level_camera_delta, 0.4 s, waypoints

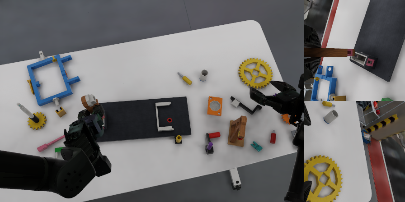R 381 1022 472, -46 51 73, 89 28 36, 96. L -193 949 350, -6 69 72, -93 22 -29, 16. Camera 1099, 0 93 37, 100 0 0

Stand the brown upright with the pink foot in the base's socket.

L512494491496524525485
